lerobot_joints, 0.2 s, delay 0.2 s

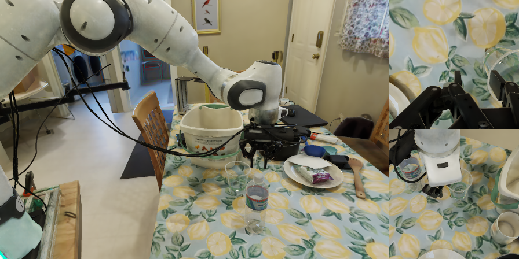R joints 8 52 -11 -80 11 130 -60, 725 -7 140, -1 0 -100, -84 55 1, 37. Camera 286 -528 600, 34 84 -43, 91 -40 -6
{"j1.pos": 8.0, "j2.pos": 51.8, "j3.pos": -11.2, "j4.pos": -79.7, "j5.pos": 11.3, "j6.pos": 130.2, "j7.pos": -60.5, "grip.pos": 44}

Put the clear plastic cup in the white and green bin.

{"j1.pos": 12.1, "j2.pos": 45.1, "j3.pos": -11.6, "j4.pos": -91.7, "j5.pos": 11.8, "j6.pos": 135.8, "j7.pos": -57.7, "grip.pos": 45}
